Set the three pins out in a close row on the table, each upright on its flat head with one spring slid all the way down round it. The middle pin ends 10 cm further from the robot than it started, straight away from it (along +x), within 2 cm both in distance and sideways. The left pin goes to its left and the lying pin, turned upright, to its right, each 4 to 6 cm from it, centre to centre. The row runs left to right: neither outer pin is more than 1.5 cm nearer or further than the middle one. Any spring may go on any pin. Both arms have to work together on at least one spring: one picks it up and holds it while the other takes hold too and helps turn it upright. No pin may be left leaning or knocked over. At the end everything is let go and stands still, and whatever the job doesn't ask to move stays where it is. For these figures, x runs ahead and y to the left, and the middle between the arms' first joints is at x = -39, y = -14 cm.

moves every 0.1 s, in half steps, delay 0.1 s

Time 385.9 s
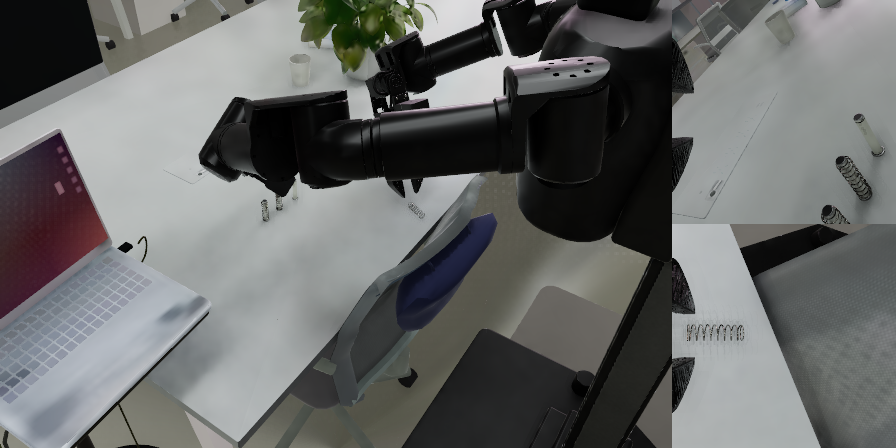C541 R546727538525587457414500449032e598634559 L449694538492554584446568451032e498617424

L502504499
hold
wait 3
R503506497
R505512496
R511522491
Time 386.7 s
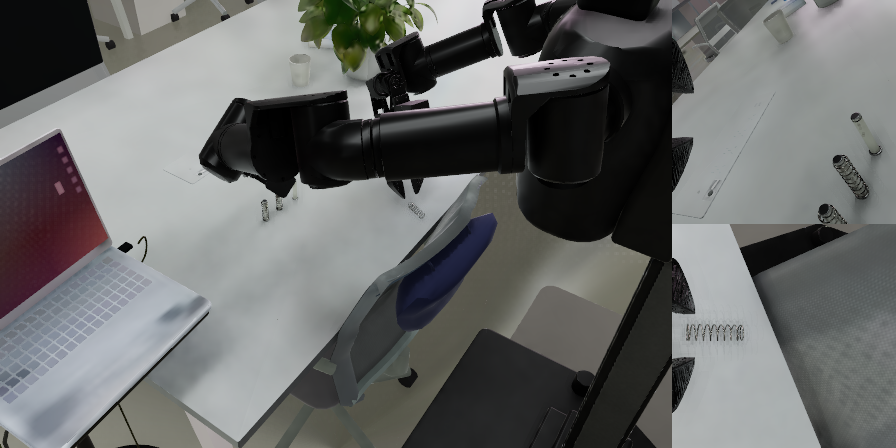C541 R546727537525587457414500450032e598634558 L449694537492554584446568451032e498617424

R513530487
R512532483
R510530484
R507520487
R505512491
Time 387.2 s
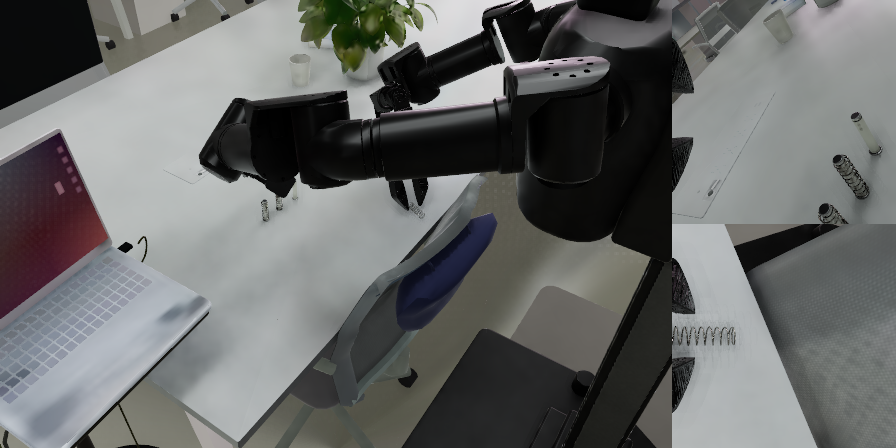C541 R549734535525587457414500450032e599637557 L449694537492554584446568451032e498617424

R501504494499500498468
R500502497499500498468
R502502499500500500477
R503502500500500500487
R503502500500500500487
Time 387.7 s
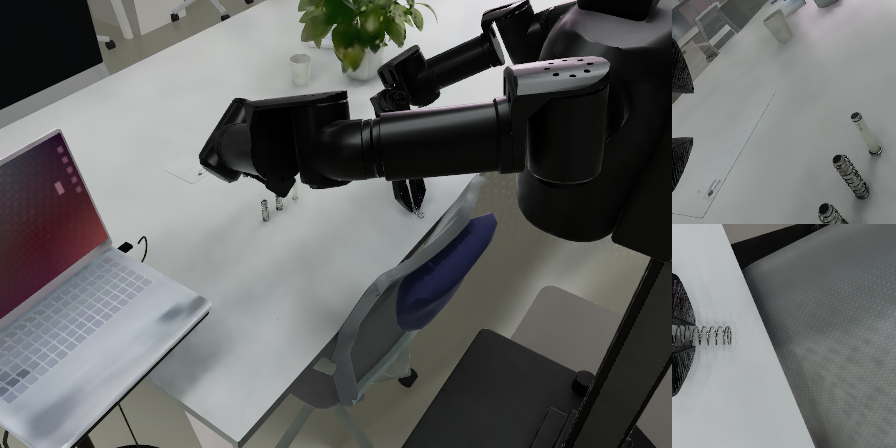C541 R549735534525586456413500450014e598638556 L449694537492554584446568451032e498617424

R503502500500500500487
hold
hold
hold
R501496502500500500508
R501488502
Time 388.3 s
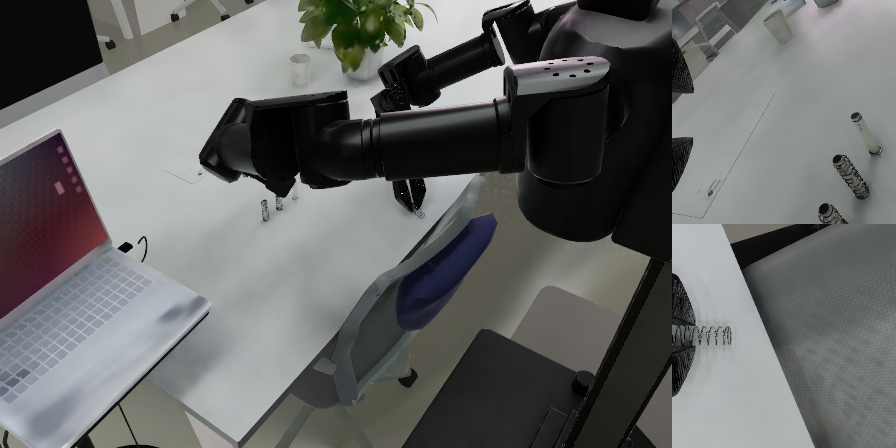C541 R549735534525586456413500450014e599637557 L449694537492554584446568451032e498617424

R491474502502498506500
R476460502504496512500
R448456506510494525500
R431460510515492537500
R421462510518488545500
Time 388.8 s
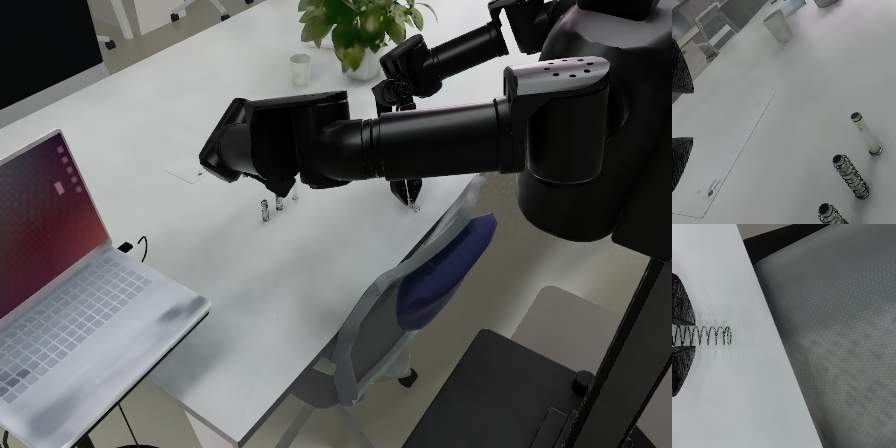C541 R544730535516591463415493447015e604633562 L449694537492554584446568451032e498617424

R416466511521486545500
R414466508524486545500
R414466508525486544500e522498511
R417466505527484543500e519504505
R417468503527486543500
